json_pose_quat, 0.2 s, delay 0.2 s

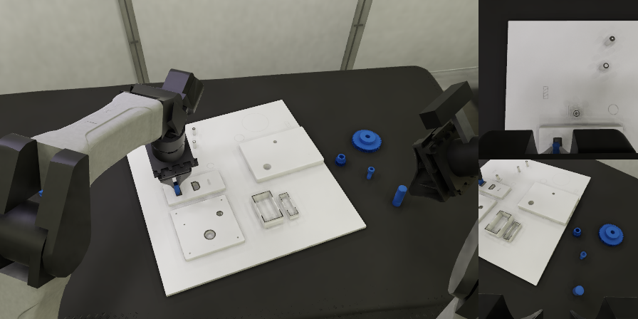R 284 -374 125, 57 41 -71, 57 -82 -1, 32. L 427 35 42, 42 8 -90, 19 -98 1, 7. Camera -121 -5 711, 66 -10 -75, -16 -99 -1
{"right": {"position": [0.284, -0.374, 0.125], "rotation": [0.117, -0.883, -0.276, -0.361], "gripper": 0.032}, "left": {"position": [0.427, 0.035, 0.042], "rotation": [0.018, -0.971, -0.095, -0.219], "gripper": 0.007}}

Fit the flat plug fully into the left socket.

{"right": {"position": [0.283, -0.374, 0.125], "rotation": [0.116, -0.883, -0.276, -0.361], "gripper": 0.031}, "left": {"position": [0.427, 0.035, 0.037], "rotation": [0.017, -0.971, -0.094, -0.221], "gripper": 0.000}}
